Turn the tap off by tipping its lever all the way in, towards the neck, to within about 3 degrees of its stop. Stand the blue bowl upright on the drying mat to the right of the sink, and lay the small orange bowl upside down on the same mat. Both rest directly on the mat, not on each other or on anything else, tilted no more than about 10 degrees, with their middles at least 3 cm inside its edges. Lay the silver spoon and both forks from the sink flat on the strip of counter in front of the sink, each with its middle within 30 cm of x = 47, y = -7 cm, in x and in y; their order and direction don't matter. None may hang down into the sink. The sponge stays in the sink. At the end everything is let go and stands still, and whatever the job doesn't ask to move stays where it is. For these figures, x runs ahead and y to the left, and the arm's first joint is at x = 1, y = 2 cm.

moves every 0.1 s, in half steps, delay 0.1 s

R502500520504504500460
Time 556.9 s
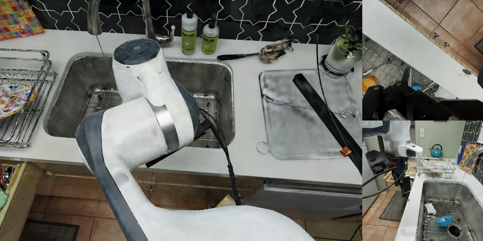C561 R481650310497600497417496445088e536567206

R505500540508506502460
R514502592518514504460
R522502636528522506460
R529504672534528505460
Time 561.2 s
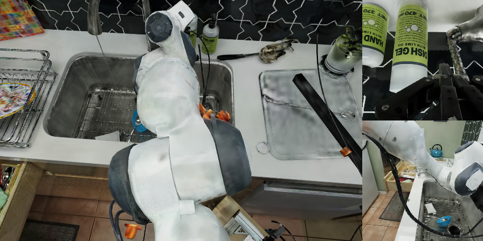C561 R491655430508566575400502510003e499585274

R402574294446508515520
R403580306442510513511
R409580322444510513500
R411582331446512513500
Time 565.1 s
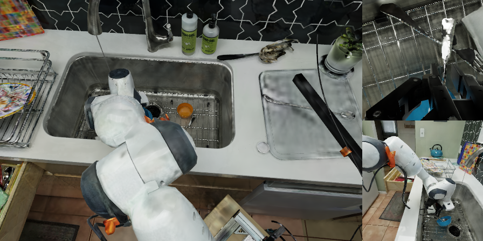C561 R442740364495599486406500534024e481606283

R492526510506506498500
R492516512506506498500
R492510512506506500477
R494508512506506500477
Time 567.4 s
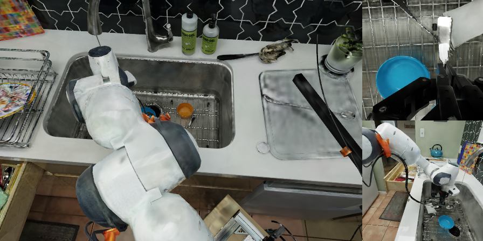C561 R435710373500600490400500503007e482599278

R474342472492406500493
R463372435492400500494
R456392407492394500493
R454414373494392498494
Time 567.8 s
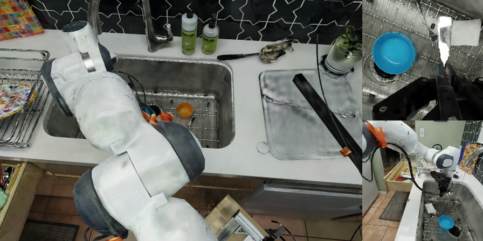C561 R428691369505599491410500457007e483594275

R453428349494392498494
R459438329494392496494
R463440321496392496493
R465444319498384498494
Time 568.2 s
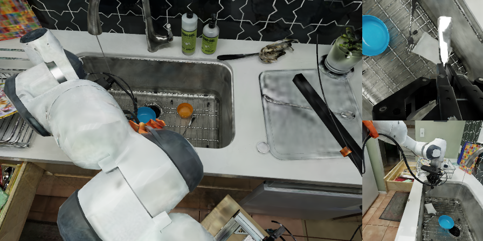C561 R415684349510599493444500417007e483586265

R465448319498376500494
R486476362500410500494
R506502406500444500493
R525528454500472500494
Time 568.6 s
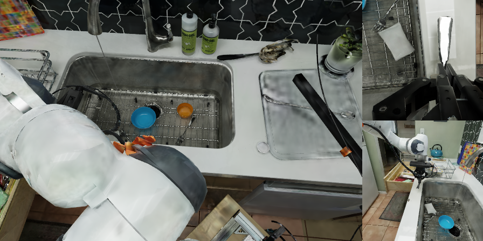C561 R405681326513599498487499401007e485580256

R534542483500484500494
R532534495500490500493
R526524500500492500494
R522512502500492500494
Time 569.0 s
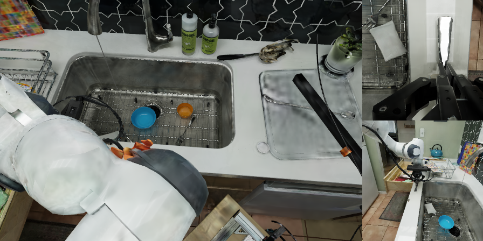C561 R407689324513599498491499400007e485579255

R518504504500492500493
R518504504500492500493
R518506504500492500493
R518506502500492500493
R518506502500492500493
R518504502500492500493
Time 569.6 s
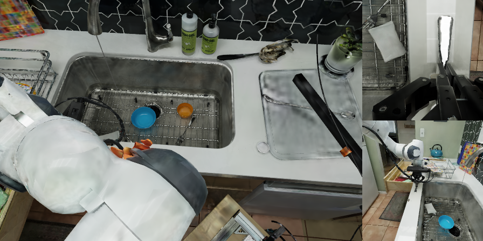C561 R407689324513599498491499400007e485579255

R518504502500492500493
R520504502500492500493
R518502502
R518502502
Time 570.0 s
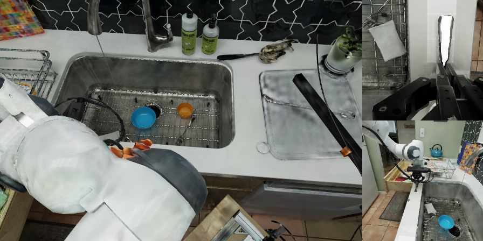C561 R407690324513599499492500400007e485579255

R518502502
R518494502498496500519
R518488502498496500519
R518472502498496500518
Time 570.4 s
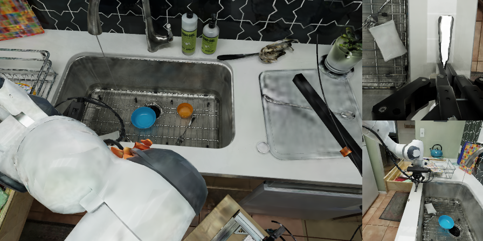C561 R407690324513599498493499400017e485579255

R514454502500496500509
R516432510500500500507
R520410520498502498506
R557424567492528488500
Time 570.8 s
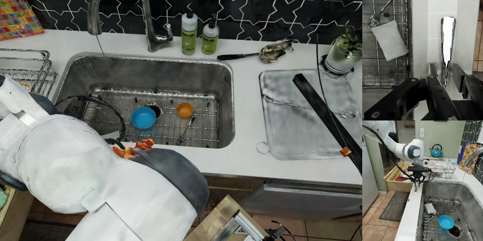C561 R408686326513599499492500400033e486579256

R590448612486554478500
R602490638484572474500
R595528648480578474500
R570574631480574476500
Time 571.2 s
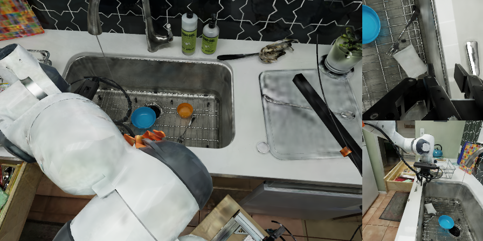C561 R424682344522597490464499407033e484585264

R550600613482568478500
R525626586486556480500
R511640566488548484500
R501650546490544486500
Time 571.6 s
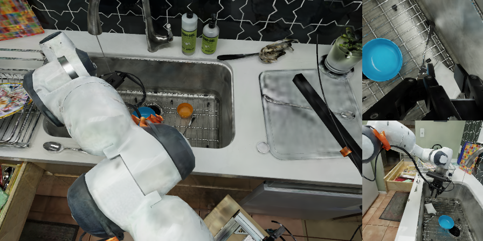C561 R433702360527594477437499422033e479604279

R499654534490544486500
R502636518492534490500
R506618506492524494500
R512596490494514498500
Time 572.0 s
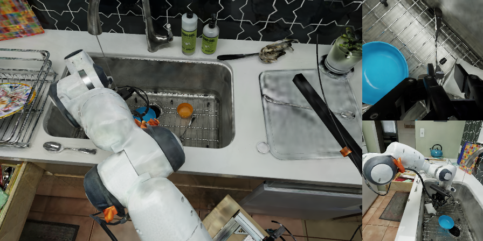C561 R436728363528591469425501434033e476623288

R514582480498508500500
R510556478500506502500
R510538474498506502500
R508516476498506502500
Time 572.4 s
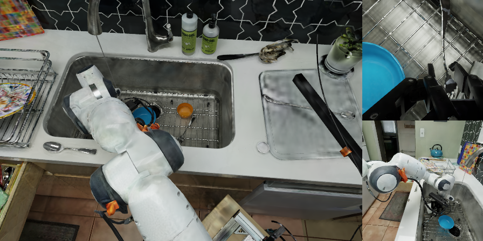C561 R438742361529590468424501435033e475630289

R504502480498506502500
R500490484
R498482486
R498480488
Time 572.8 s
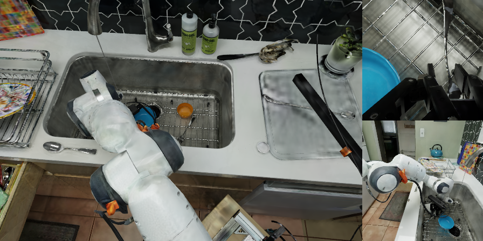C561 R439745360528591468423501436033e475630289

R498480488
R500480488
R500480492
R502484494
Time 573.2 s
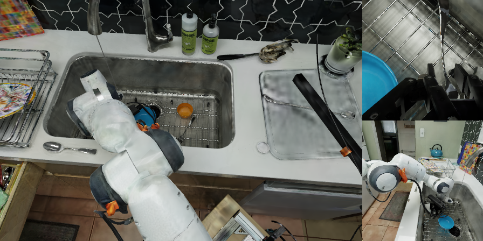C561 R439744359527591467422500437033e475628289

R502492496
hold
hold
R500504500
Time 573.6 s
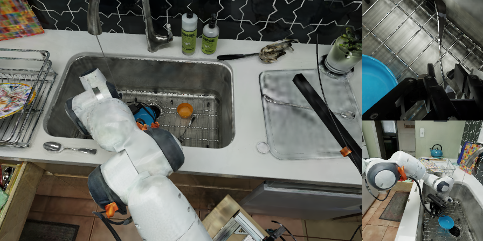C561 R439742358527590467422500437033e475626289

R498504502
R498502504
R498502504
R498502504
R498502504
R498502504
R498502504
R498502504
R498502504
R498502504
R498502504
R498502502
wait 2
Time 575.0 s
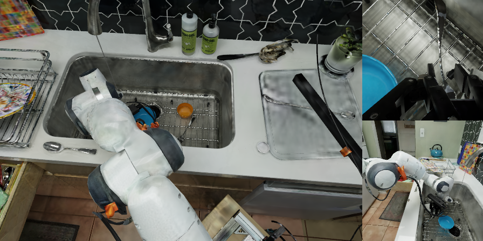C561 R439742358527591467422500437033e475627289

hold
hold
hold
hold
hold
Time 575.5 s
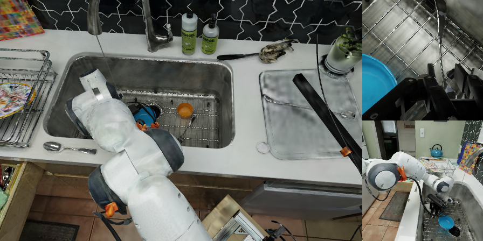C561 R439743358527591467422500437033e475627289

hold
R504502498
R504508496
R506510494
R506512494
R506514494
R506514494
R506514494
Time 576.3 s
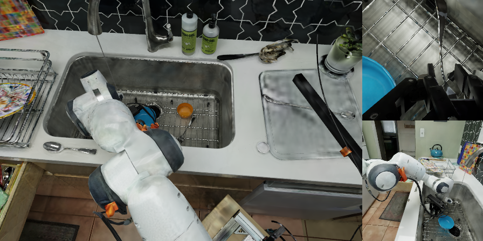C561 R439744358527590466422500437033e475628289

R506514494
R506512494500498502494
R508514494500498502494
R510518492500498502489
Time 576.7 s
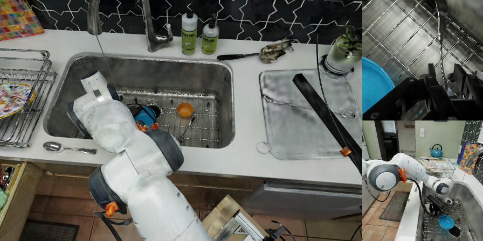C561 R439745357527590466422500437026e475628289

R512520492500500502493
R512524492500500500476
R514524492500500500481
R500500500
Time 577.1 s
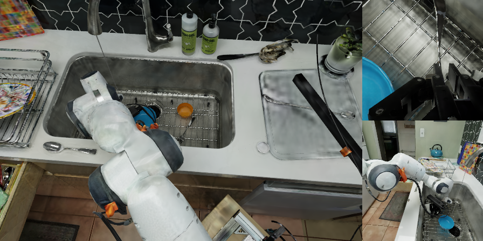C561 R438745357527590466422500437007e475628289

R500500500500500500510
R500490500500500500511
R500490500500500500510
R500494498500500500486
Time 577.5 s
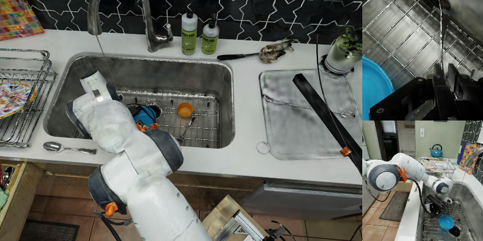C561 R438745358527590467422500437016e475628289

R502500498500500500484
R502502496500500500485
R502506496500500500494
R502506494498500500495
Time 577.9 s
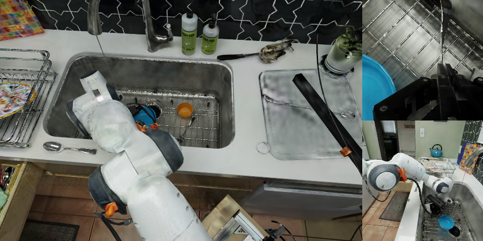C561 R438745358527590467422500437005e475628289

R502506494498500500495
R500506494498500500495
R500506494
R502506494
R502506494
R502506494
R500506494
R502506494
R502496498
R502486500
R504458508
R506432514
R512390518498494500496
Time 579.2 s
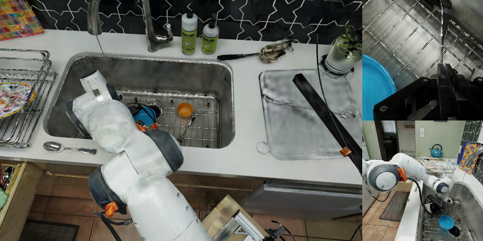C561 R438743358527590466422500437005e475627289

R520358520500486500496
R532320513500472500496
R542298505500462500496
R552286491500454500496
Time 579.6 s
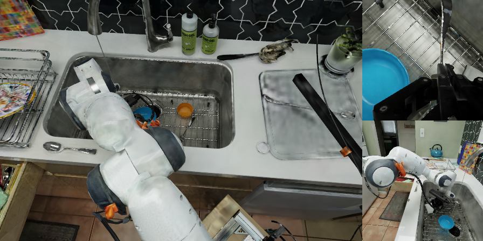C561 R439725362529591469428500431005e477619286

R558284479500450500496
R563296449498446498496
R567308425498444498496
R570342385498442498496
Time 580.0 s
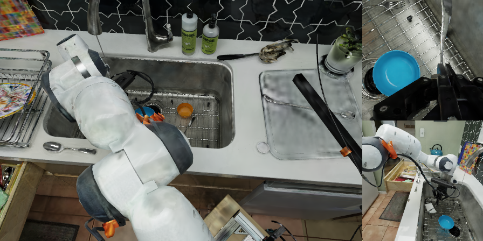C561 R444696362535591478446500416005e481601278

R571370351498442498496
R571408315500442500496
R570436293502440502496
R571478301502446502496
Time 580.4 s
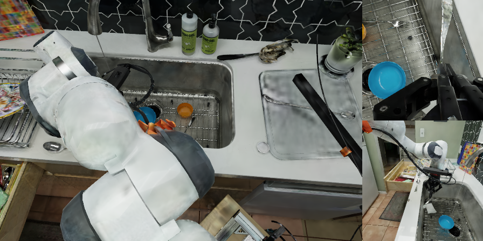C561 R449679344540590487469500405005e489582262

R577514315500454500496
R570552371500468500496
R551564431502478502496
R534552473504486504496
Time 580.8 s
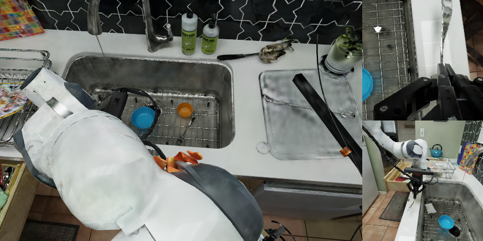C561 R456684321544589491484498401005e497571248

R520536496506490504496
R512518506506492504496
R508510510506494504496
R506504512506494504496
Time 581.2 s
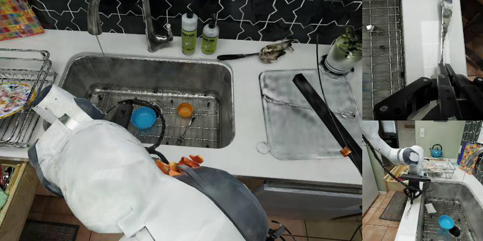C561 R458690319544590492486498401005e498570247

R506502512506496504496
R506500512506496504496
R508500510506496504496
R508500510506496502496
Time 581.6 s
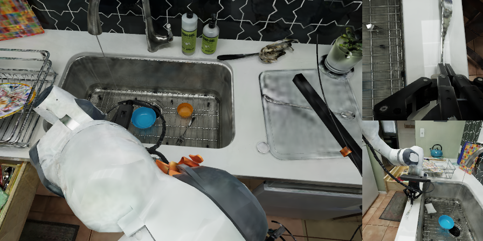C561 R457690319543590492486498401005e498570247

R508498510504496502496
R508498510504496502496
R508498508504496502496
R508498504
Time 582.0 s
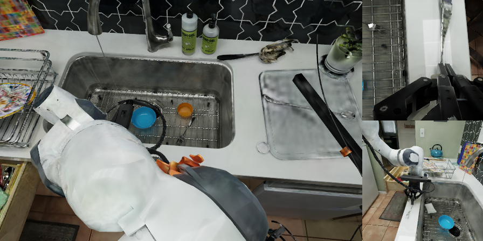C561 R458691320543590493487499401005e498570247

R506496500
R506496498
R504490498500498502522
R502482498500498502522
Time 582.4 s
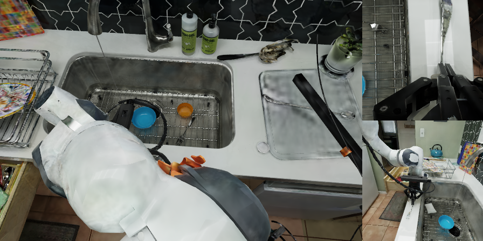C561 R458691321543590495488500401006e499570246

R496468500500498502520
R490454500500498502510
R492436508
R494422514
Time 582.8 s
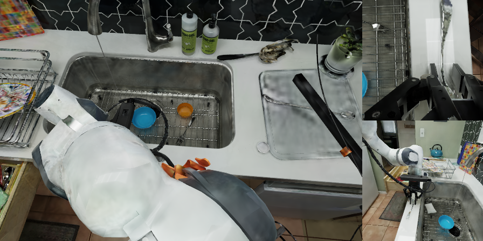C561 R458688321541591496488501401026e500569245

R529426560504538502506
R564436605510578506506
R590458634514602508505
R600480644512608510500
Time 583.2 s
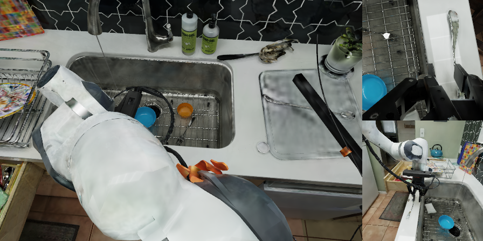C561 R467678333536593493463507407032e503569247

R590500640510608510500
R576514635510606508500
R564534627512606508500
R560548621514608508500
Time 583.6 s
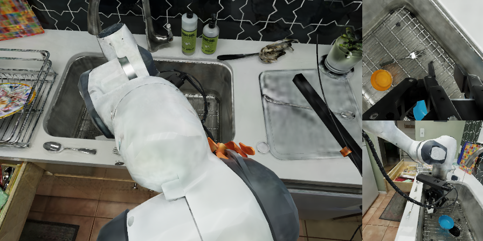C561 R485679353523596484420509440032e504572256

R554576607514606510500
R552596593516602510500
R543626569516598510500
R537648551516598508500
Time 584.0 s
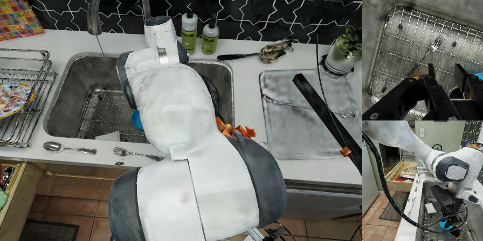C561 R498691366509598485401508489032e504578267

R531668531516600510500
R528678518516602510500
R518662508510576508500
R510644504504550506500
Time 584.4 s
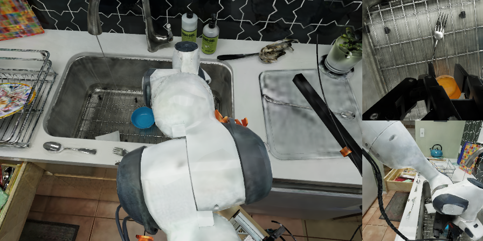C561 R505716370499600493407502537032e504585275

R494626504502528504500
R480618504500516504500
R472598504498510504500
R472580504498506504500
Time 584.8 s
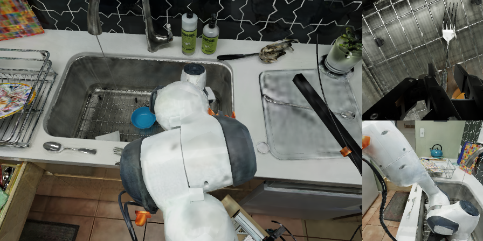C561 R507734368498600494411501546032e502592282

R474556508
R474538512
R474522516
R474514516
